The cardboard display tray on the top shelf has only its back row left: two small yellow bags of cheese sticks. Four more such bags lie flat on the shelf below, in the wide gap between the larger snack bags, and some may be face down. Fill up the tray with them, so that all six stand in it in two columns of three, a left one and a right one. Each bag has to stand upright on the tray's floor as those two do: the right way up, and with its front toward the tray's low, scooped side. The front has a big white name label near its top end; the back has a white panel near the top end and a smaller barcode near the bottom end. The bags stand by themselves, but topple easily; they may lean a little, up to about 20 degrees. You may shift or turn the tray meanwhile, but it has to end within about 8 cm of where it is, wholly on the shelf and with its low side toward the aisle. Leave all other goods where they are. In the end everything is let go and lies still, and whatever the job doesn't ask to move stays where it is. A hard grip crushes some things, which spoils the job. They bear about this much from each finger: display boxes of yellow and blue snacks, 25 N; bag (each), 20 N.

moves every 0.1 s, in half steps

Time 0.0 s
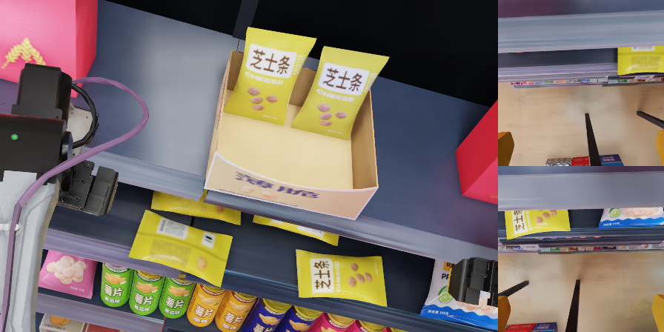C550 R635674343506588547599500486093 L475674367508589545599500485093

R478510504503496492500
R456518506505492486500
R434524508510488477494
R433514510517492470494
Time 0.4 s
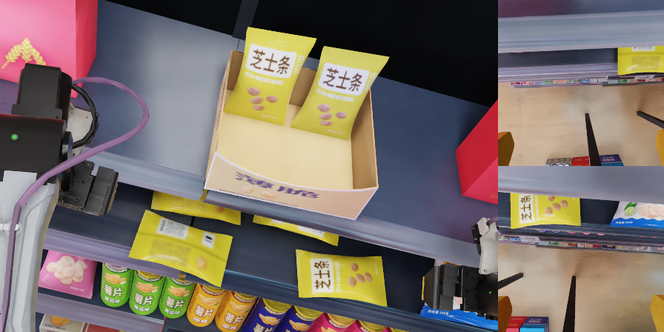C550 R625680344506589546600495497090 L475674367508589545599500485093

R439510516523496468500
R444510521525500468500
R448510525527502467500
R448510525527504467500
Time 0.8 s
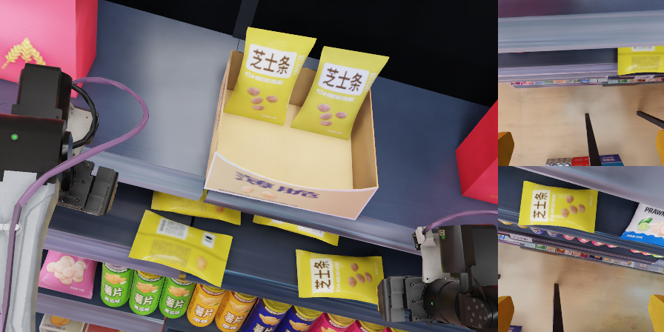C550 R611686345514585551597479508088 L475674367508589545599500485093

R448506525529504469492
R448504525529504469492
R448508525529504469500
R446514527527502469500
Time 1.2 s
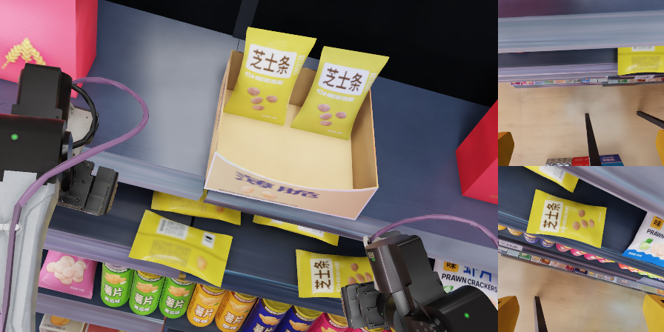C550 R599690346521577560592464514081 L475674367508589545599500485093

R442518527525502470500
R440516528525500470500
R438514528527500469493
R438516526527498469493
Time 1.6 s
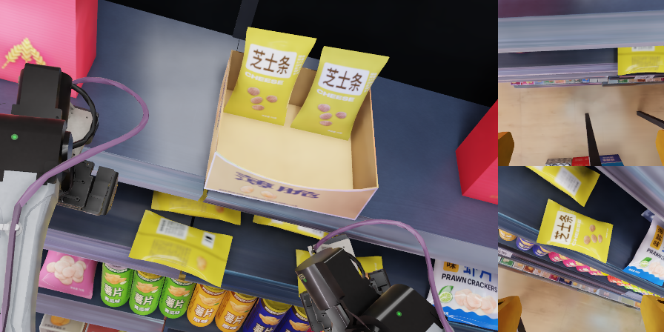C550 R586696349528569567584449518076 L475674367508589545599500485093

R438516524527498469500
R438518524527496469500
R436518524527494469500
R436516524525494472500
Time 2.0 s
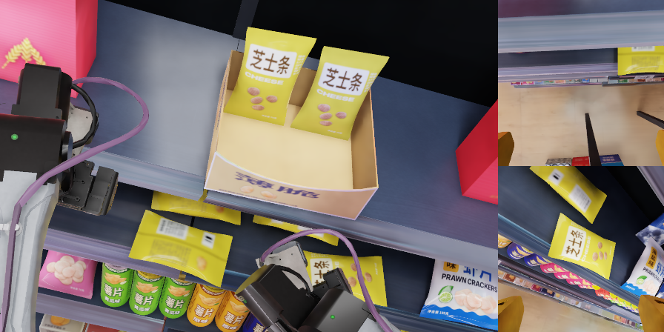C550 R574702351532560573574436521074 L475674367508589545599500485093

R434516524525492472500
R430514527527492471500
R424508527527490471500
R420504530527488471495
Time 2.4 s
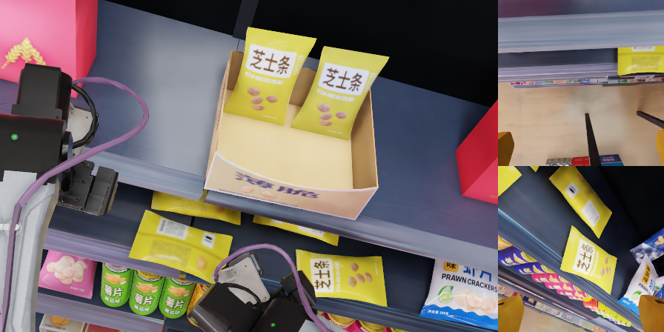C550 R563711354535551579562424522073 L475674367508589545599500485093

R418502530527486471495
R420502530527486469500
R418504530527486469500
R416506530527486467500
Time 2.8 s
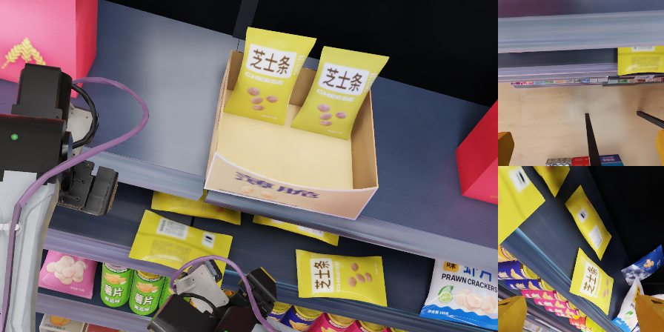C550 R550717357534541585548415521070 L475674367508589545599500485093

R418506528525486468500
R416506526525486468500
R414508526525484468500
R414508524525486468500
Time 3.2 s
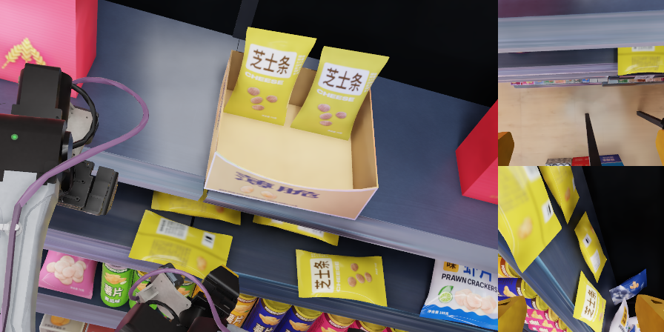C550 R538723361530530590532408520070 L475674367508589545599500485093

R414510524525486468500
R412508524525486470500
R416506522525488472500
R437496516522494480500
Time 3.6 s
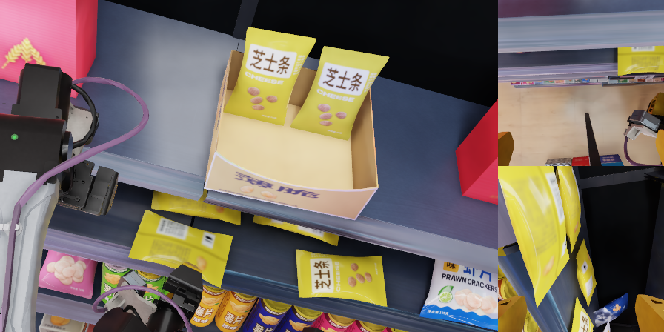C550 R526729364524519595515403516070 L475674367508589545599500485093

R449494511518496482500
R455492508517498484500
R456494506515498489500
R460498504513500489500
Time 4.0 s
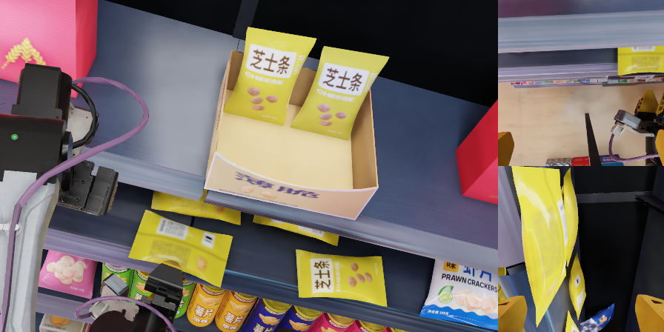C550 R520731366521513597505401512070 L475674367508589545599500485093

R466494503511500493500
R470492503512502497500
R474492502510502497500
R476496500510502497500
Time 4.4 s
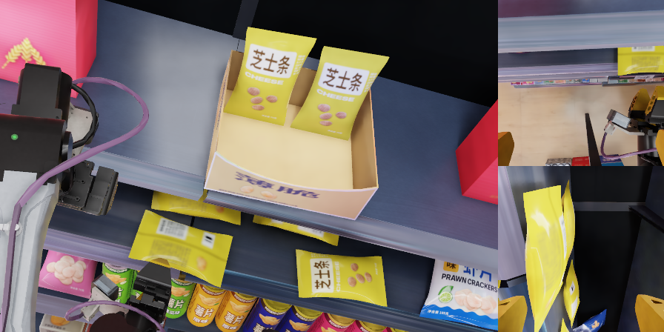C550 R516731367519509598501400509070 L475674367508589545599500485093

R478500498508502497500
R480502498508502497500
R484500496
R489498495
